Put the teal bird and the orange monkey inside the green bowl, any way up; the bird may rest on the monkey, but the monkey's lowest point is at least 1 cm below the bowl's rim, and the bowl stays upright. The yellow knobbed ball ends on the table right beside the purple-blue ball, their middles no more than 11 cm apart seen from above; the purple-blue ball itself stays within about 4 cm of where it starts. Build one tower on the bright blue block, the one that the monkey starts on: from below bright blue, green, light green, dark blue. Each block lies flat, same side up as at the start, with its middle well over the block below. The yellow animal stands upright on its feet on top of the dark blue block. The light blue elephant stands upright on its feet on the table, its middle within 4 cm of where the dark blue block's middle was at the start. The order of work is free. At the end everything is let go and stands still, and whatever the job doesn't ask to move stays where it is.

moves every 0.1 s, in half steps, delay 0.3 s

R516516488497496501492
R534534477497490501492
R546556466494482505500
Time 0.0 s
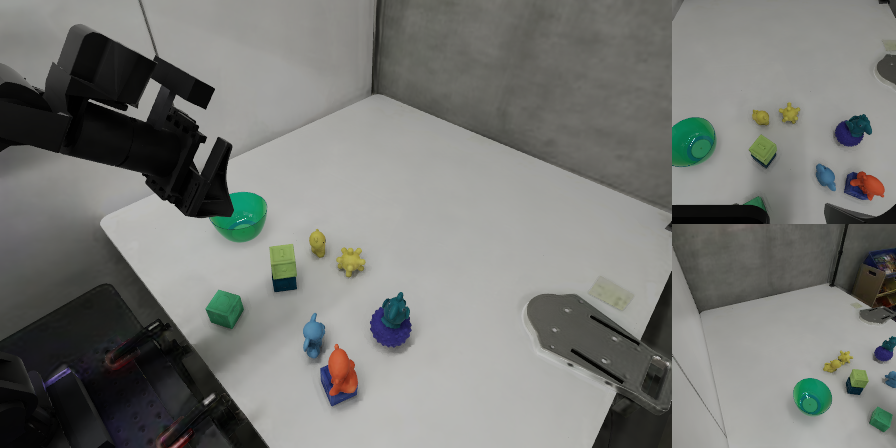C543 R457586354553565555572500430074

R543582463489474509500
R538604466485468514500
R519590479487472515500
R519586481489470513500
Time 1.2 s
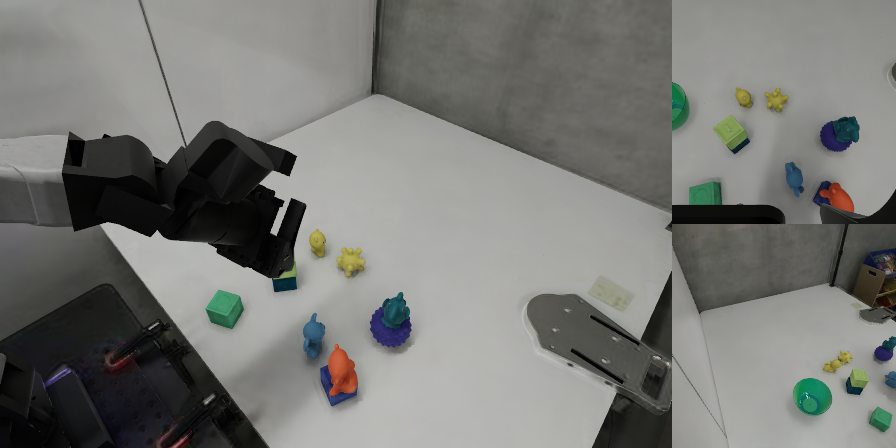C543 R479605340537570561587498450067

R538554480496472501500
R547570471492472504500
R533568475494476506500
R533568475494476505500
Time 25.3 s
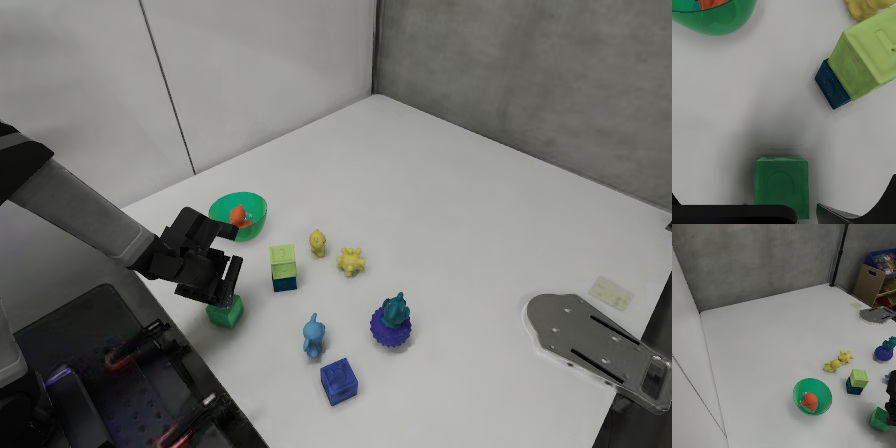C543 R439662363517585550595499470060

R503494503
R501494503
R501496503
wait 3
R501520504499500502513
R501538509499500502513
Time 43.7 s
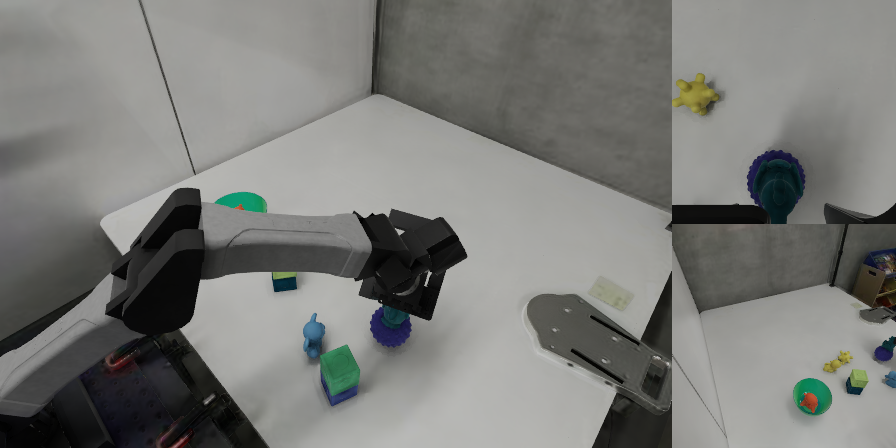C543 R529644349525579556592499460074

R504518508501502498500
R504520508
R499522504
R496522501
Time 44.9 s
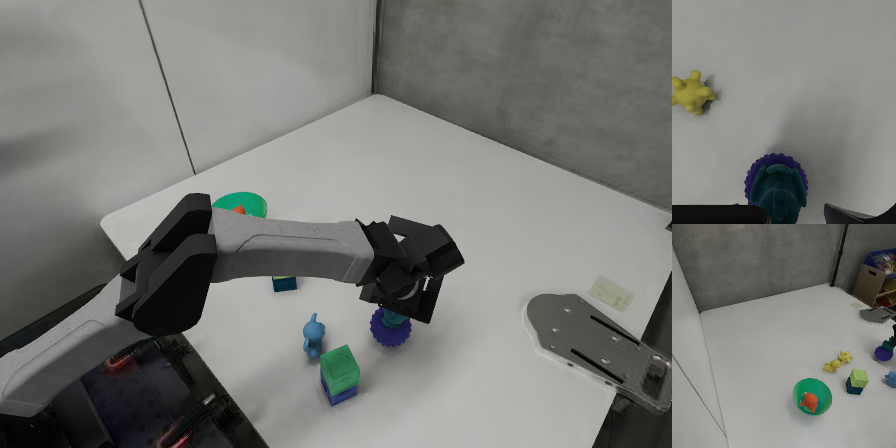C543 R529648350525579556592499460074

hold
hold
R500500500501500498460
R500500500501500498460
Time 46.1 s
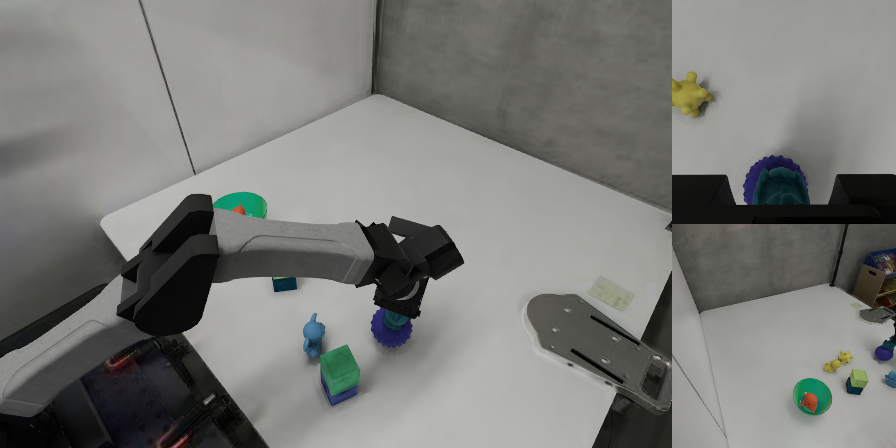C543 R530649350526579556591499460022

R498386520506500487490
R488368530507500485490
R472370548507498483490
R460388559507498483490
R452414565507500485490
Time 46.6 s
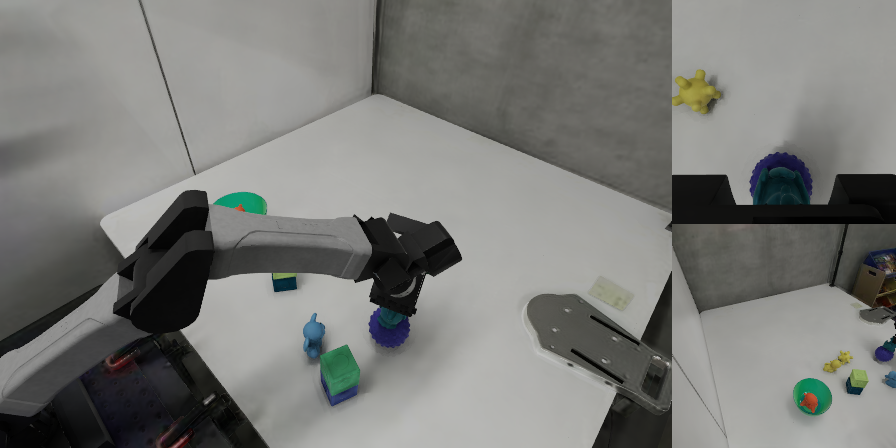C543 R527644351524580555591501460022

R469440545505502491490
R468450540504504493490
R468448542505504491490
R457442549506504489490
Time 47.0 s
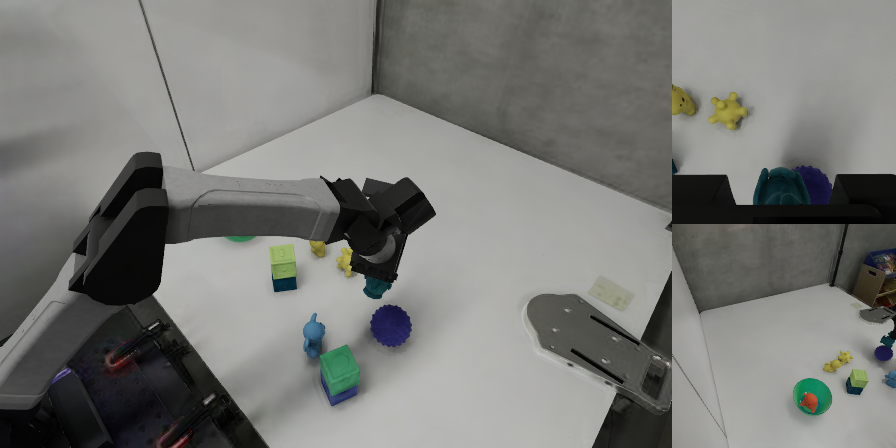C543 R517635361524579557593499462022

R470436547508502488490
R469434551508502488490
R469440551510502488490
R459446556508504488490
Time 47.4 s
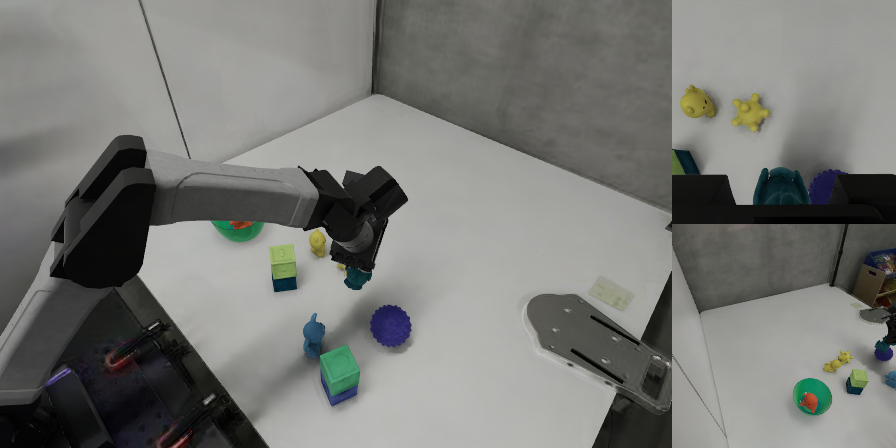C543 R508636368523580556593500462022

R468446547507502490490
R466446548507502490490
R467446550509504490490
R459448556509504490490
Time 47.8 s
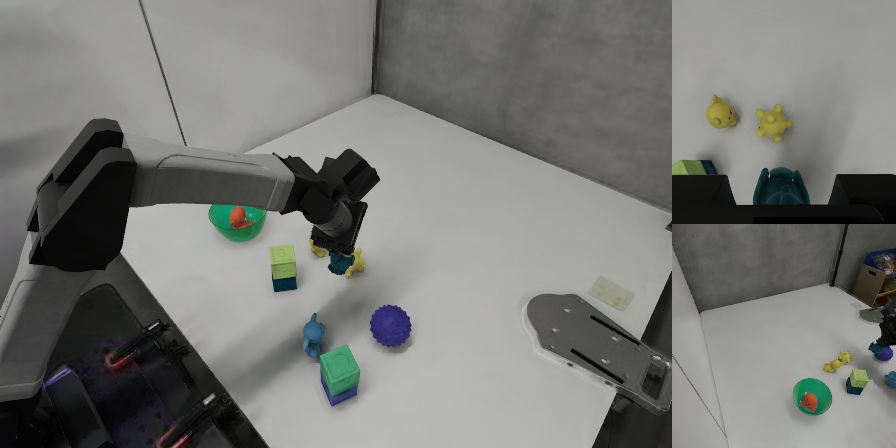C543 R500635376523580556593499463022

R470448547509504490490
R467448550509502490490
R467448552511504491490
R460448561511504491490
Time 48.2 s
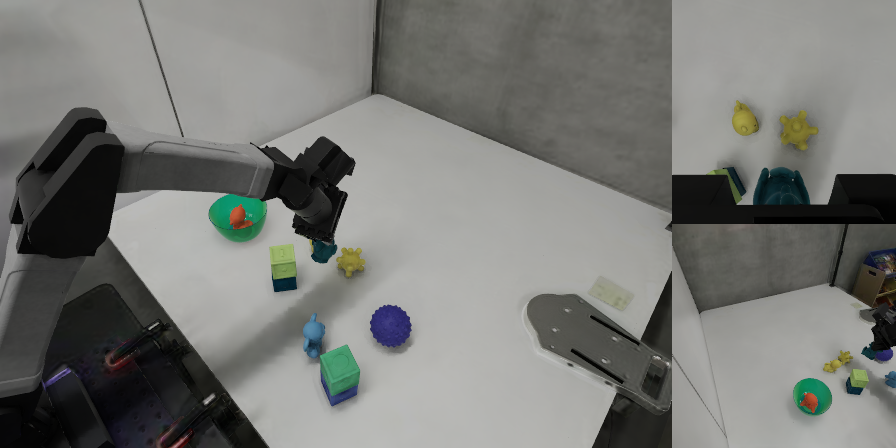C543 R491635383522580556593500464021

R469448551511504491490
R469454551511504491490
R467458550509504492490
R459462558509504492490
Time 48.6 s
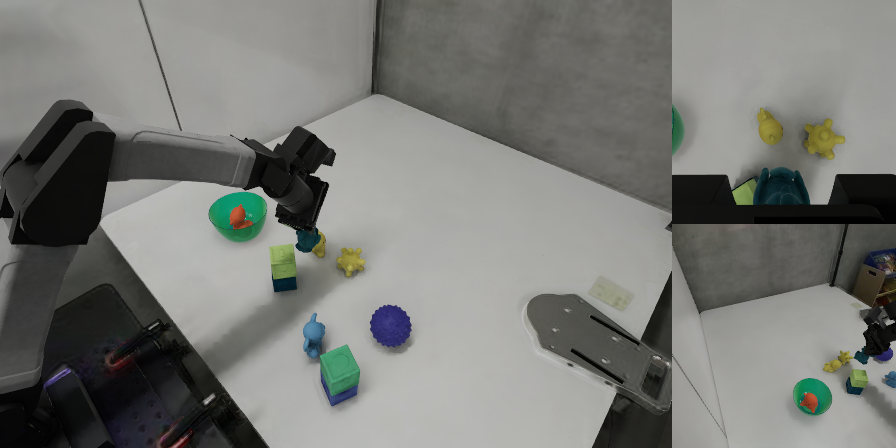C543 R482636391522579557594500465021

R469460551509502492490
R471472552508504494490
R473484552508504496490
R468496561506504495490
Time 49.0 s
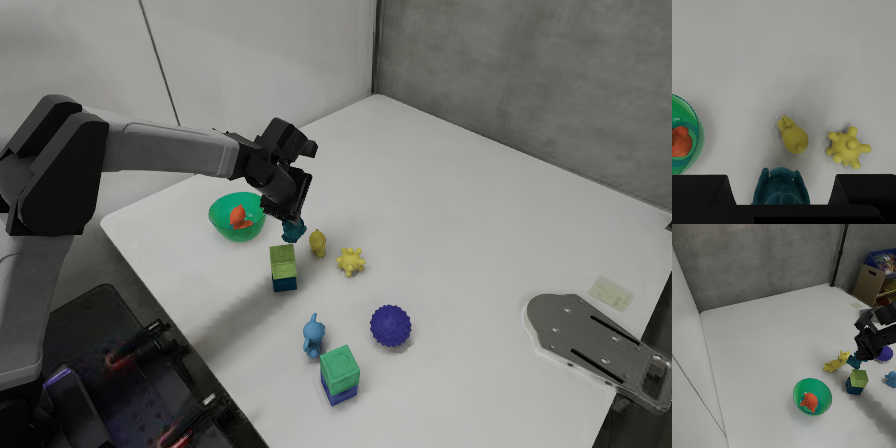C543 R474636399522579557594499465021

R477498553505504497490
R472500561505504497490
R474490567508504496490
R468480580510504495490
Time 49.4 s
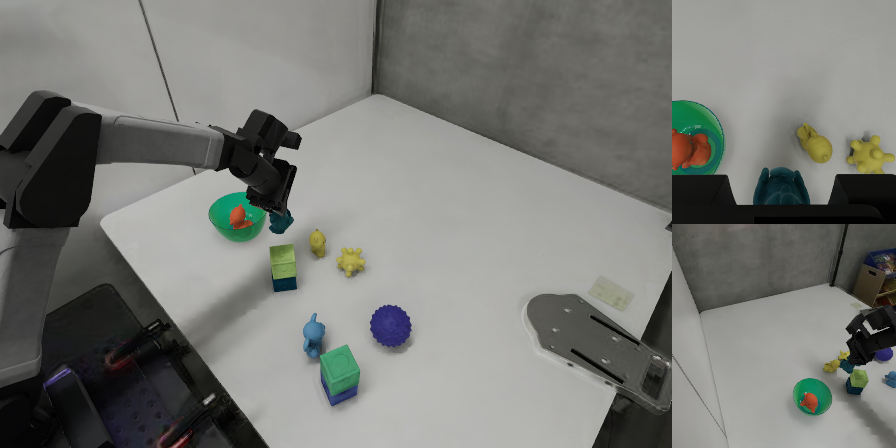C543 R466638405521580556594499465021

R478474569513502493490
R473480567510502495490
R471488566509504497490
R464492573509504497490
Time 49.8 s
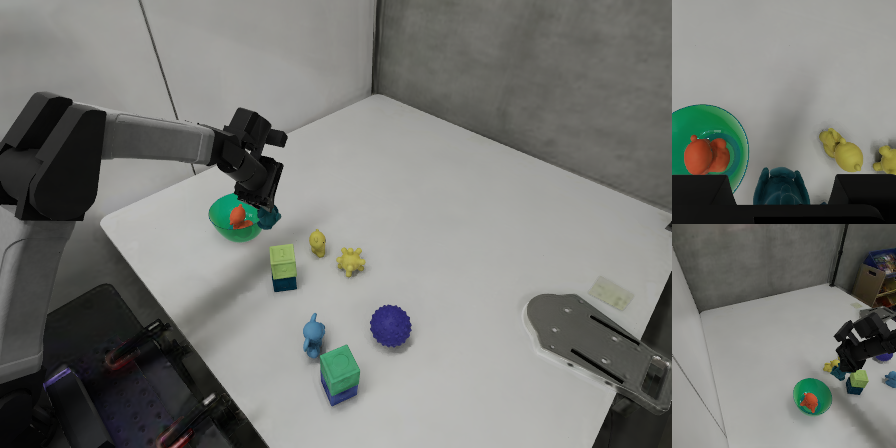C543 R458639413521580556594499466021

R472490561509504497490
R478490556509504497490
R490488551509504497490
R492488552509504497490
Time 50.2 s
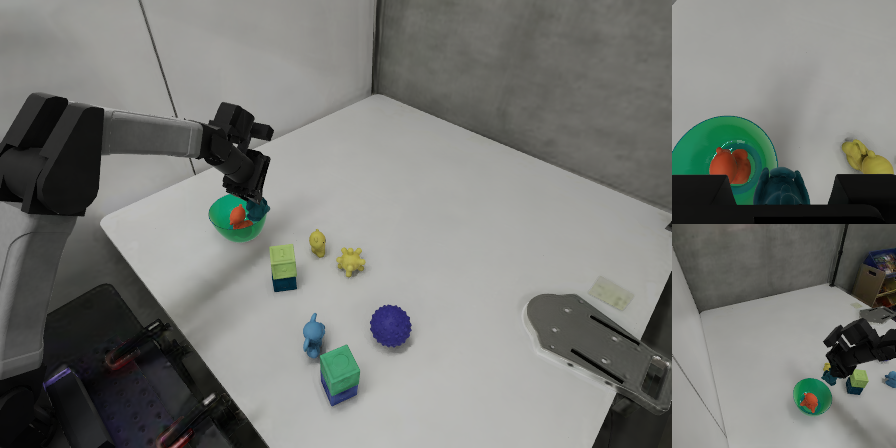C543 R450641420521580557594499466021

R491490549508502496490
R491488543508502496490
R497492530507502498490
R504494520505502497490
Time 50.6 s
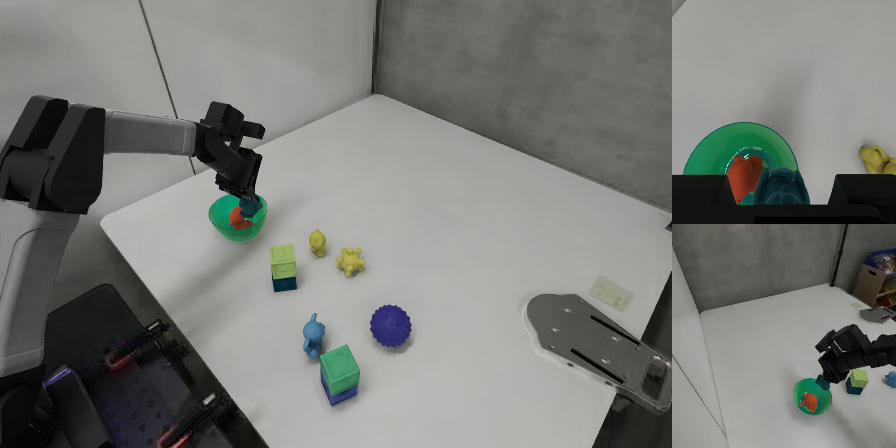C543 R446643424522579557594499465021

R510496516
R508502513503502499490
R505506510
R503510509
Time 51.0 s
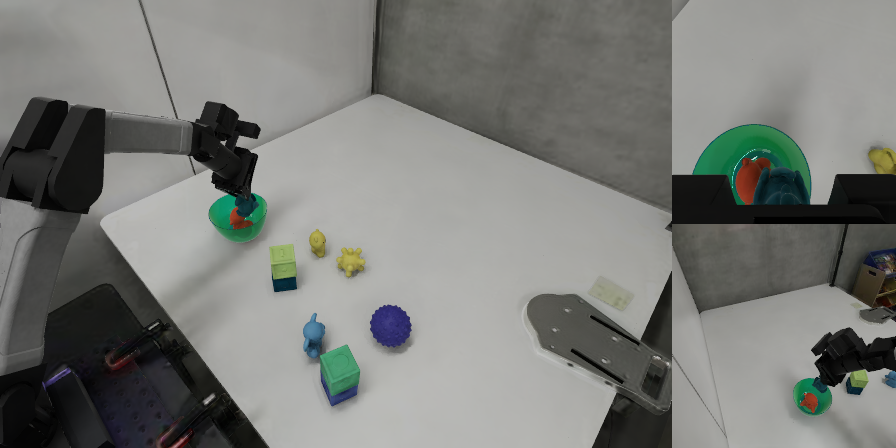C543 R444643425522579557594499465021

R503506509
R504506508
R504504508
R503504509
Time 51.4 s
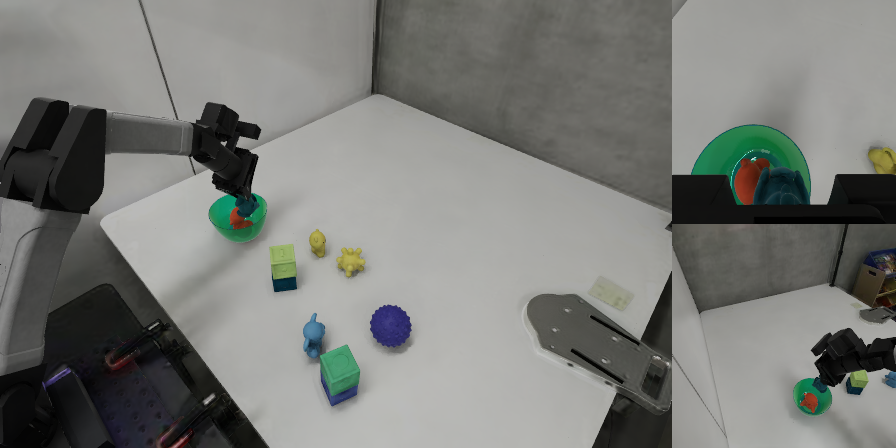C543 R445644425522579557594499465021

R503502509
R503502509
R504502508
R502500507
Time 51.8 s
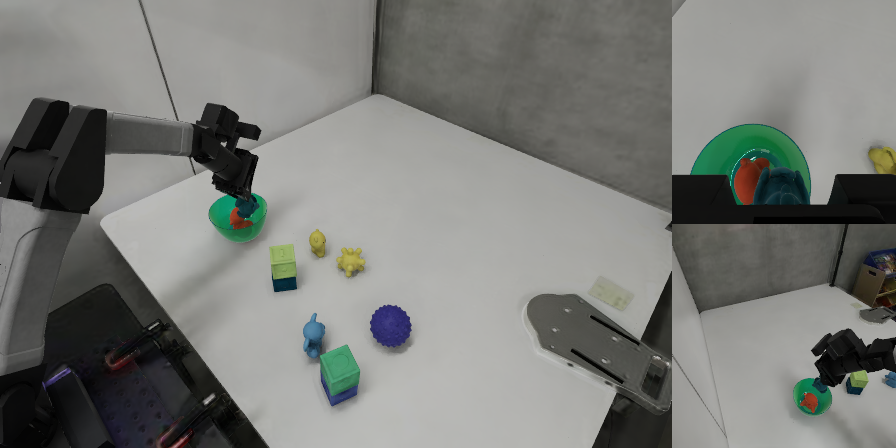C543 R445644425522579557593499465021

R502496507
R502494507
R504492508
R502492507
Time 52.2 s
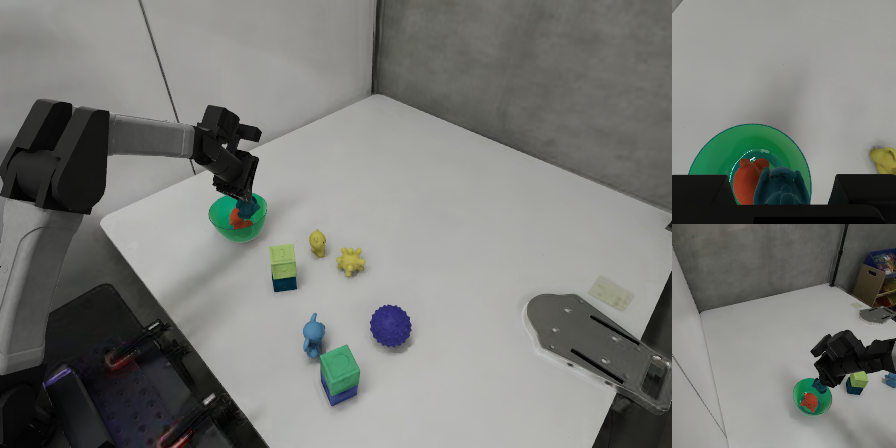C543 R445646425522580556593499464021

R503492505
R503492505
R503494505
R501494504
R501496503
hold
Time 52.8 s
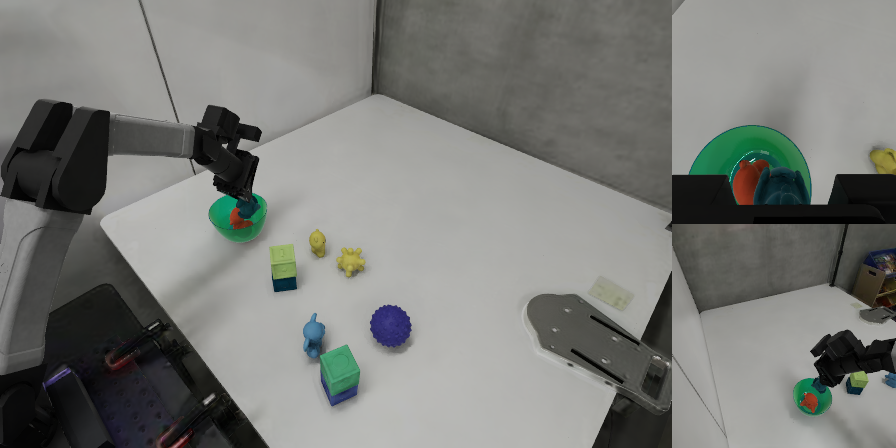C543 R445645426523579557593499464021

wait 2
R500522500497500501490
R500540500
R499542497
R498542493
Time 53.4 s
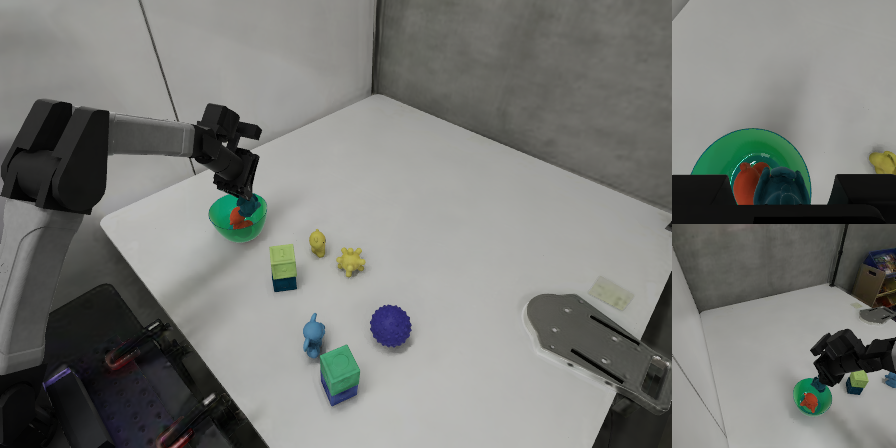C543 R445645427523579557593499464021

R497538491
R495540488
R493546481492500504490
R491550476491500503490
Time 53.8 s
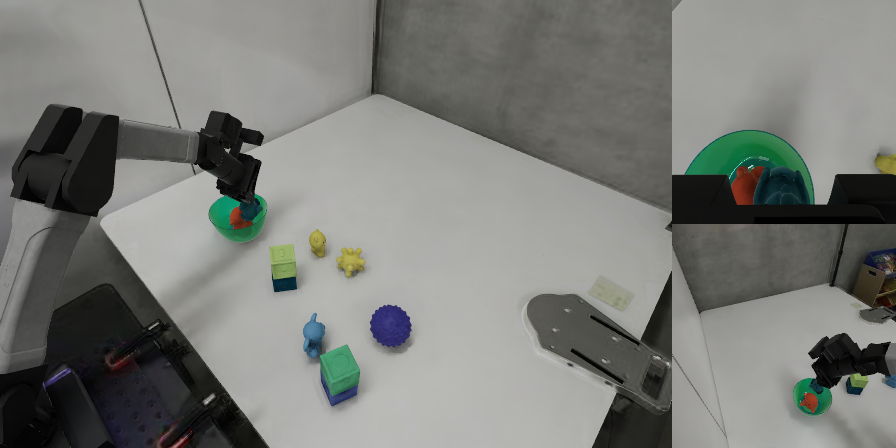C543 R446649429523578559593499464021

R491548476492500504490
R492546479492500504490
R492544479492500504490
R492542479492500504490
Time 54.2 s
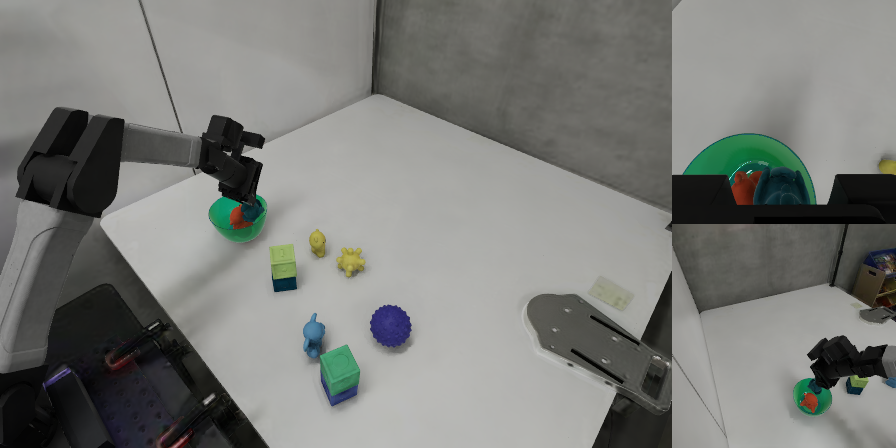C543 R446652429523577559593499464021

R492536479492500504490
R492530479492500504490
R492528479492500504490
R492526479493500502490
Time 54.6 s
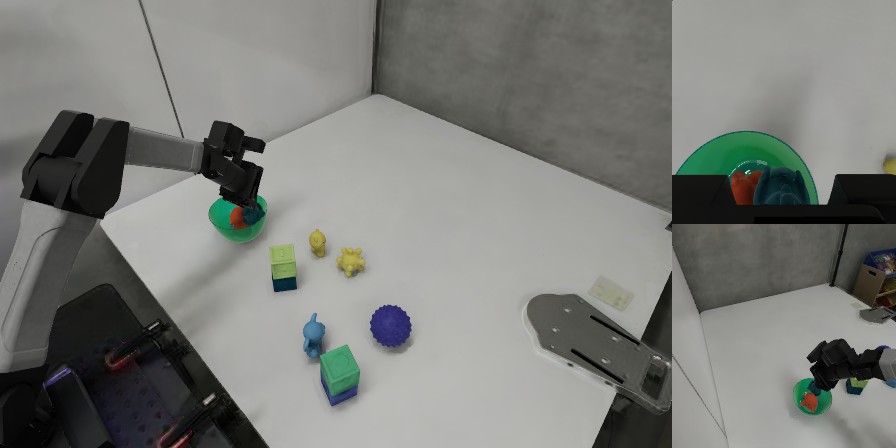C543 R446655429523578559593499464021

R492526479495500503490
R492524479493500502490
R493518481493500502490
R497508491
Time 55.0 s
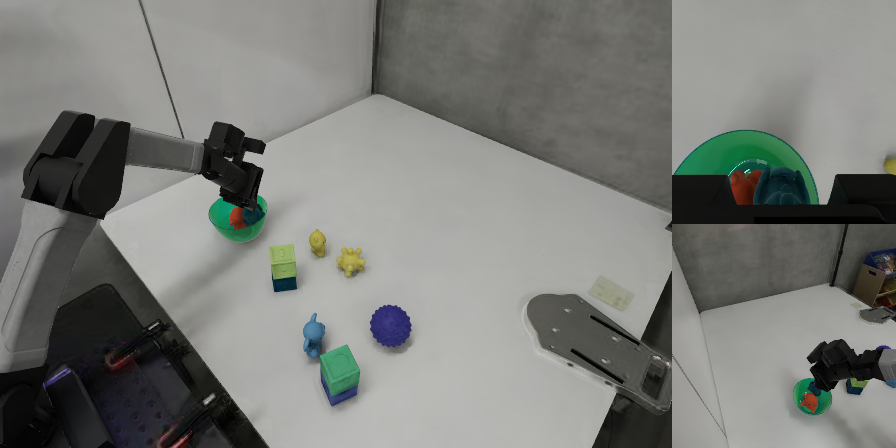C543 R446656428523578559593499464021

R498504493
R497502495
hold
hold
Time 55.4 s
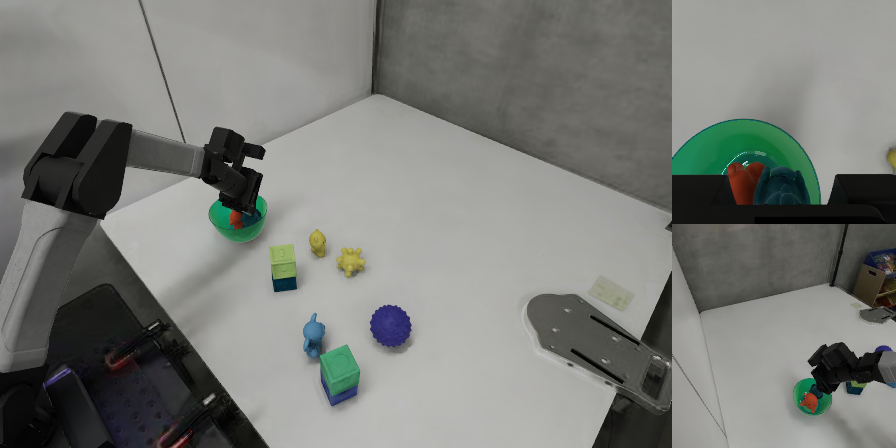C543 R445658426522579556593499464021

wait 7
R501496503
R501496503
R501496503
R501496503
R501496503
R501496503
R501496503502500501527
R501496503502500501527
R501496503502500501524
hold
R501496503
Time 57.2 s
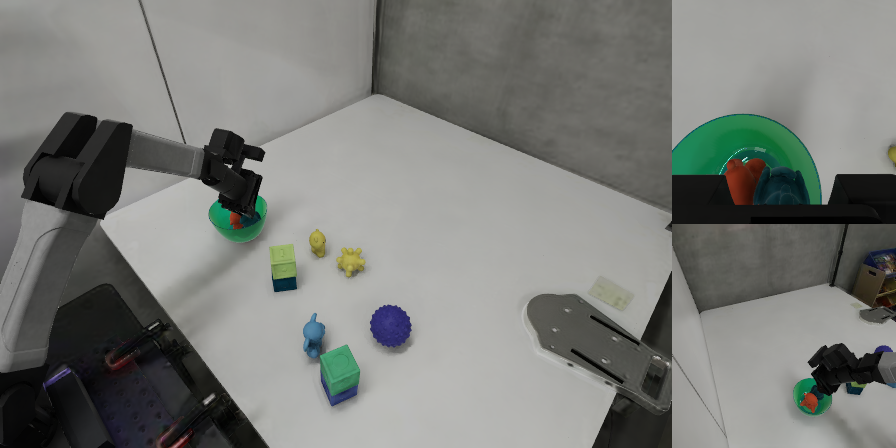C543 R445659426522580556593499464044

R501496503
hold
hold
R505454506507500498500
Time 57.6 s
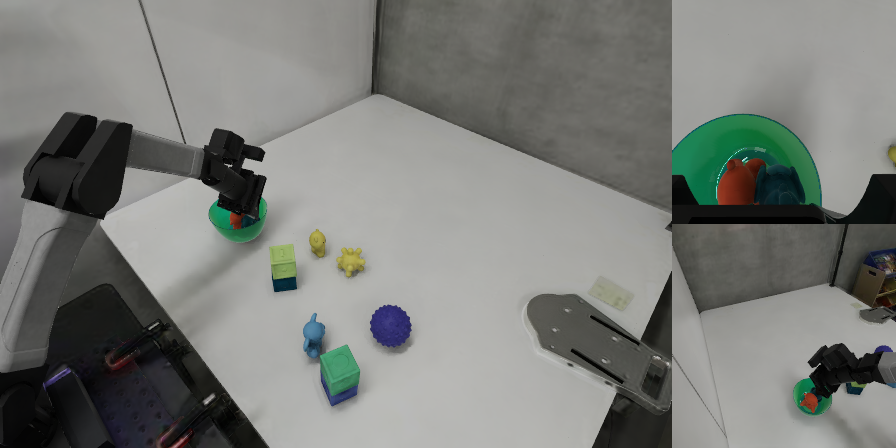C543 R445659426522580556593499464048

R509410511514500496500
R504380499514500496500
R500362487512500495500
R507382471509514499500
R516414457504528501500
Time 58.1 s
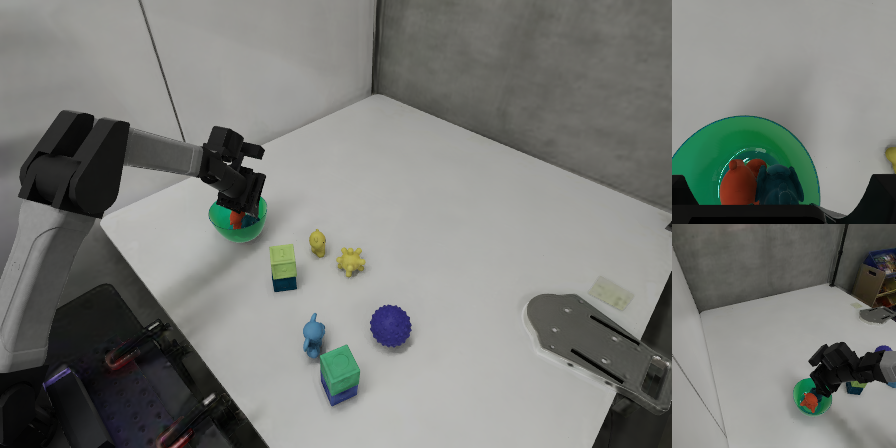C543 R445653426523579557593499464048

R529456442498540506500
R542480434494548505500
R556488430494554505500
R565486428497556503500
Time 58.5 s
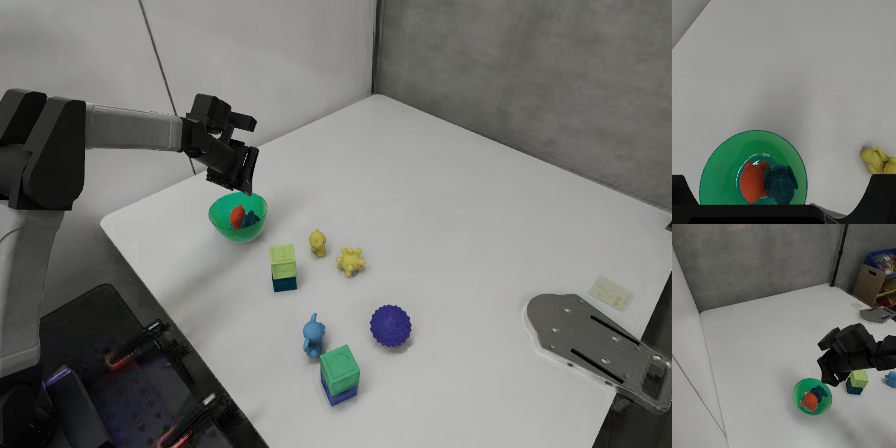C543 R444636422527576559590501457048

R565482433499558502500
R563482434502556501500
R560486435502556501500
R560492435499556502500
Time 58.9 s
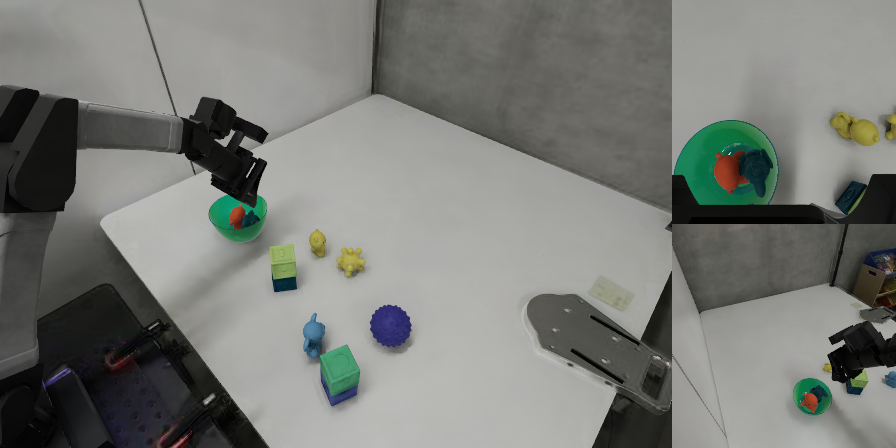C543 R451637412538580547577502436048

R560498435499556504500
R560504435499556502500
R557516440499552502500
R547526444497546503500
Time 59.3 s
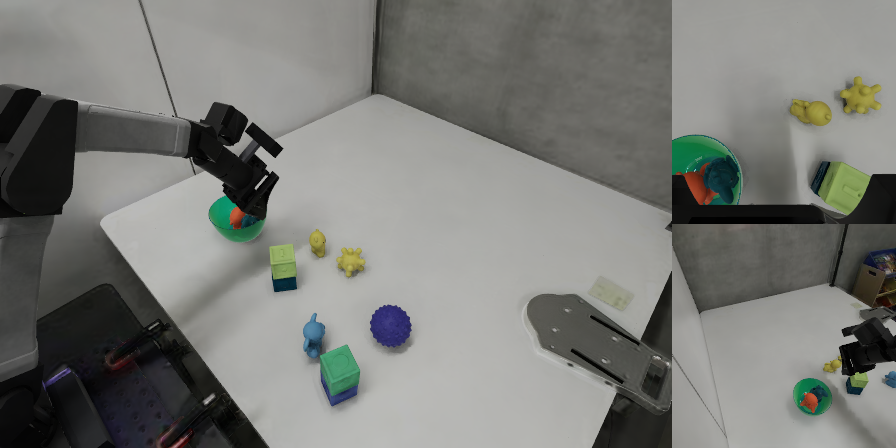C543 R459637403547582534557502418048

R539534449494538505500
R527532462492526504500
R519540466492520504500
R516546469491518503500
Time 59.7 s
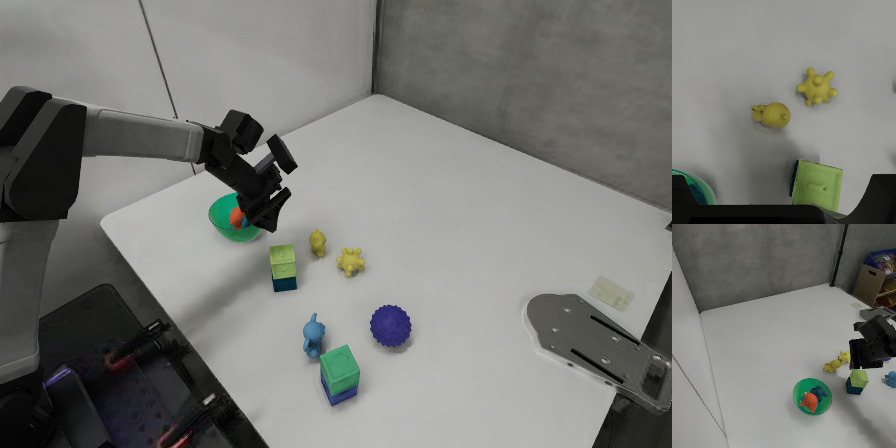C543 R467638397552582524537504407048

R515552467490516505500
R515554465488516505500
R515550465488514505500
R513548466488512505500
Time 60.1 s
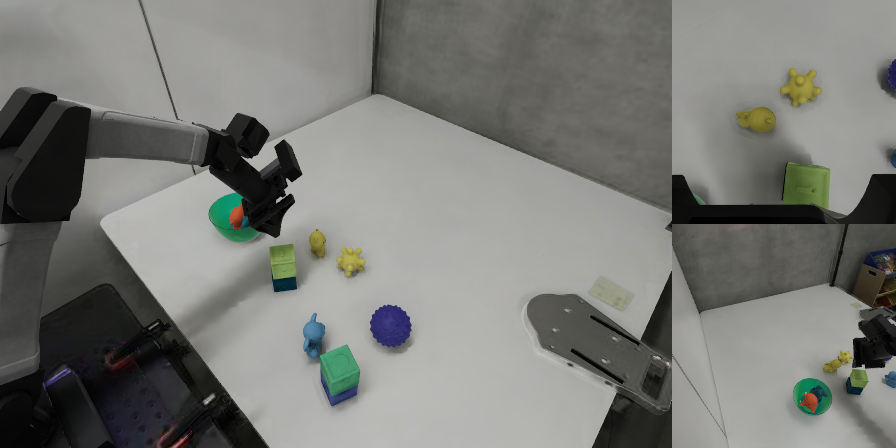C543 R469640395553582520529504404048

R510548468488512505500
R510548468488512505500
R510546469488510505500
R507540471488508505500
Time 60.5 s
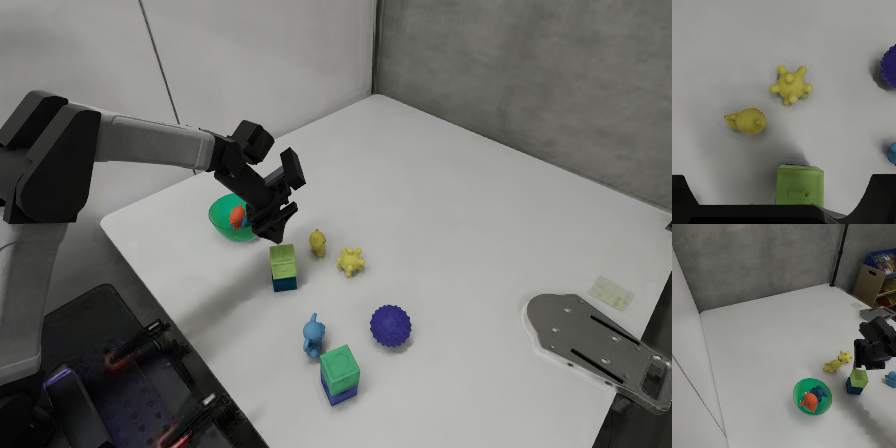C543 R470642393553583517525504403048

R506534475491506503500
R505532477491504503500
R507530477491504503500
R507530477491504503500
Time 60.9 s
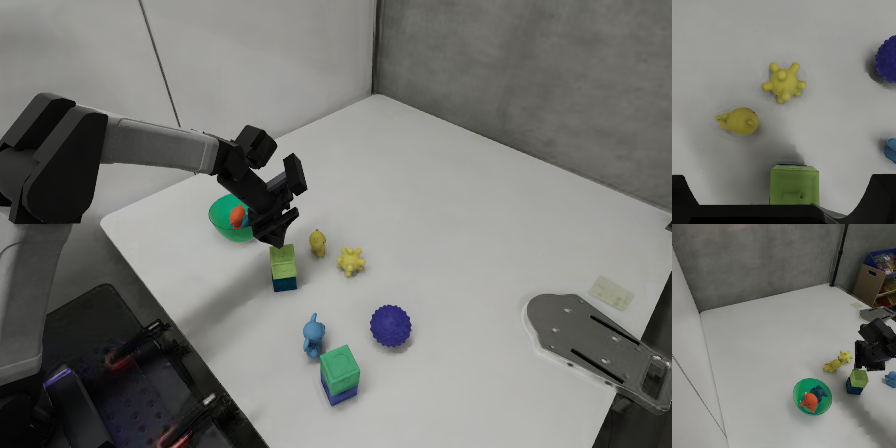C543 R470644392553584514522503403048

R504528480491502501500
R502518488
R499506496
hold
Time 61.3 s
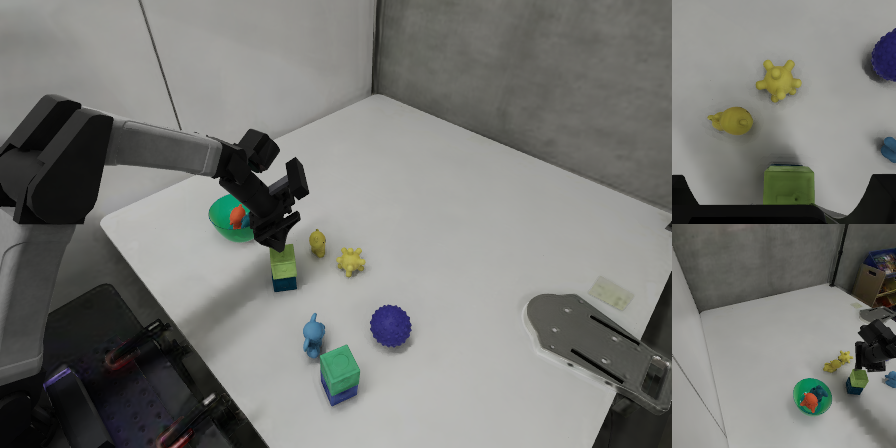C543 R471647390552585511521500402048

hold
hold
R499522497499500502526
R495542494497500503526
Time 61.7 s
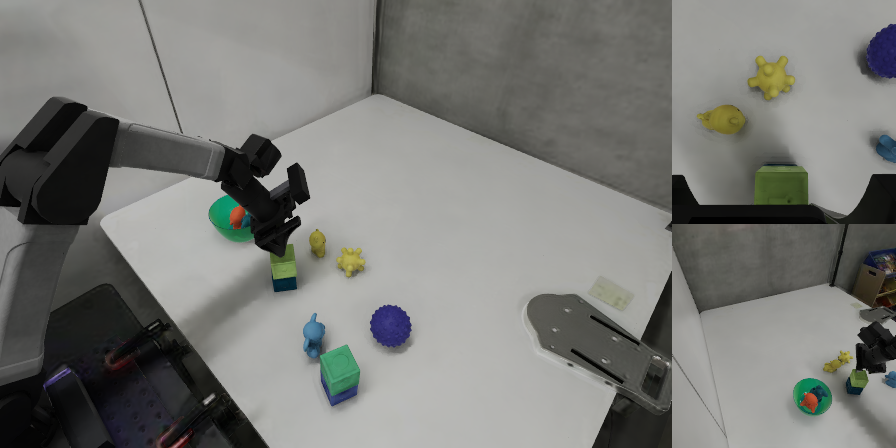C543 R471648389552585510520499402048

R494554492495500503514
R495554490
R499540496
R502528501
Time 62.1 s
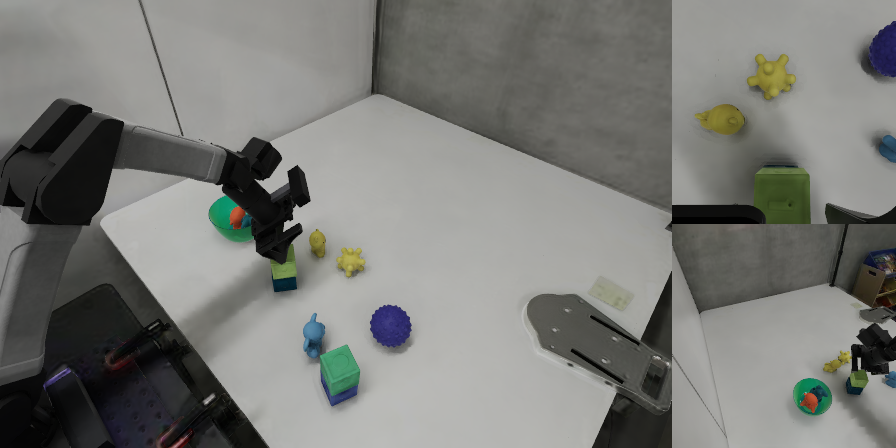C543 R471653388552585509520498402074

R503520503
R502520501
R503518499
R504516501503498499500
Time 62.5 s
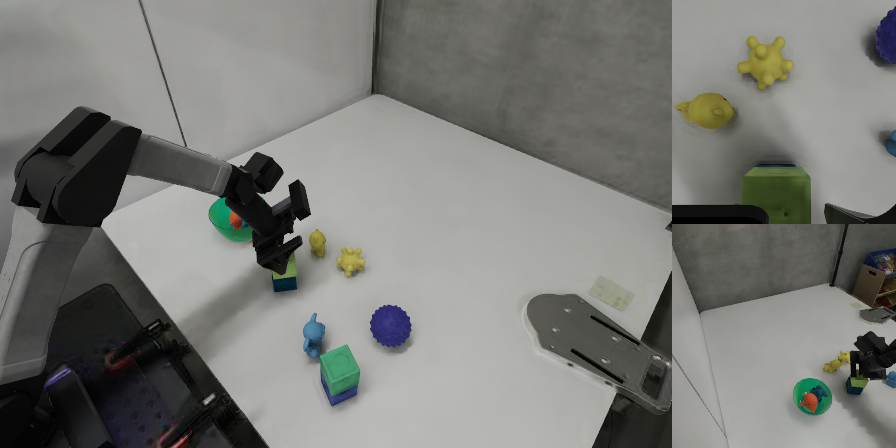C543 R471658388551585508520497402074

R508512507
R508512507504500499500
R506508506
R506502506
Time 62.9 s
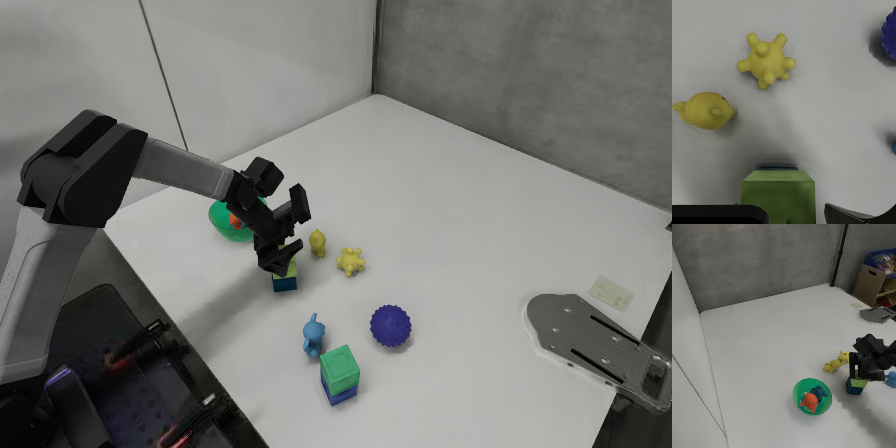C543 R471661388552585509520498402074

R505498506
R505498506
R505498506
R505498506
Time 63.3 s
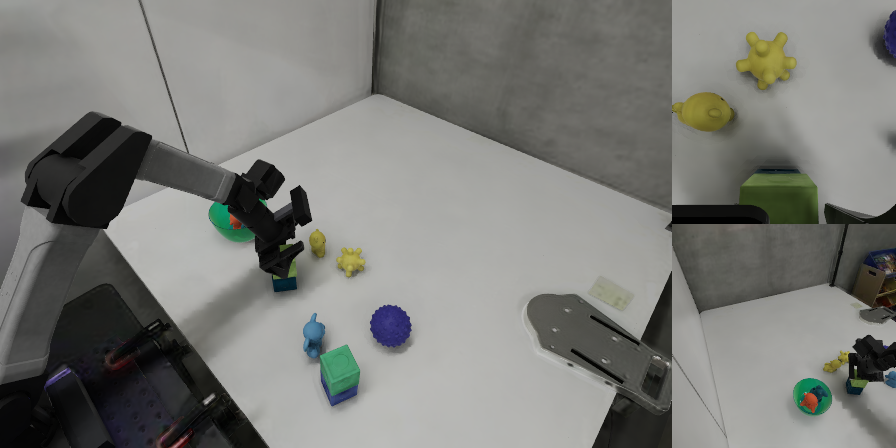C543 R472662388552585509520498402074

R503498505
R503500505
R501500504
hold
R499498504
R499498504
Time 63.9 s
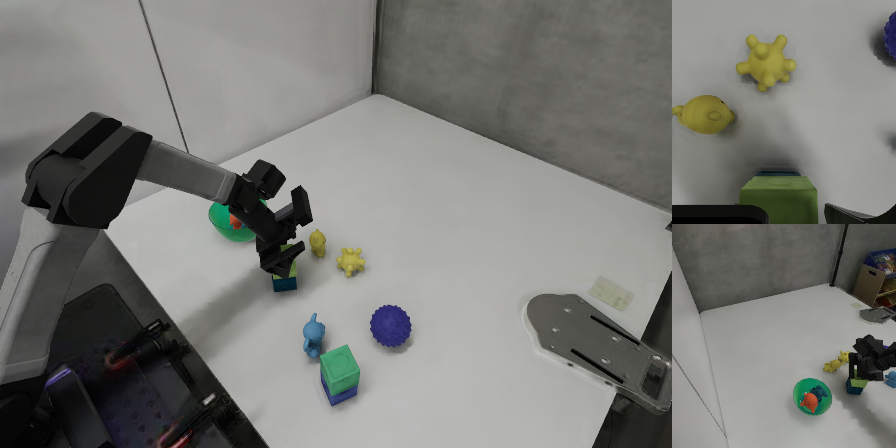C543 R472662389552585509520499402074

R499498504
hold
hold
hold
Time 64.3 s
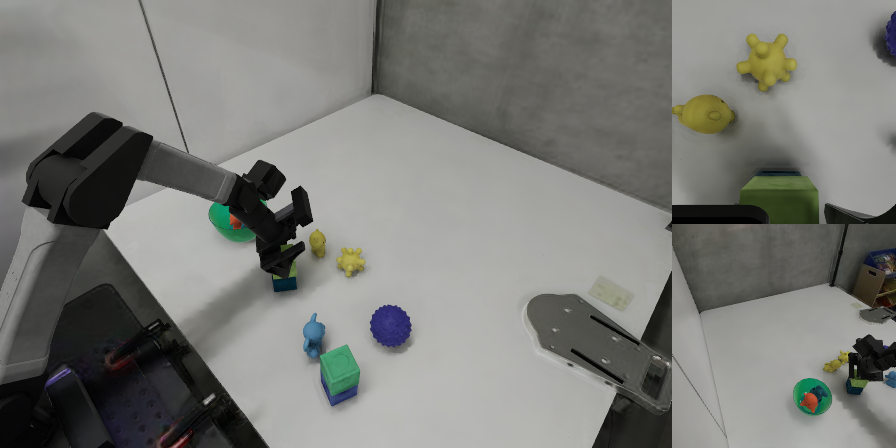C543 R472662389552585510520499402074

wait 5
R501498503500498500460
R501498503500498500460
R501498503500500500460
R502498501499500497460
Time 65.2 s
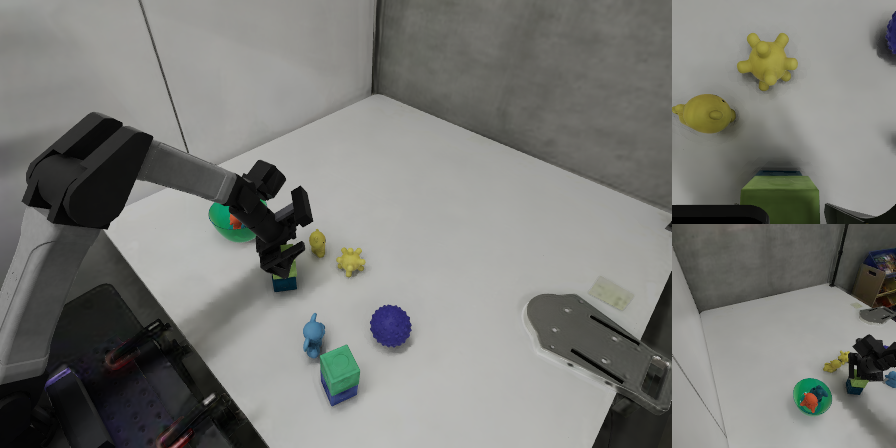C543 R472662389552585510520499402059

R502498501499500497460
R502498501499500497460
R510454514506500494490
R519410527514500490490
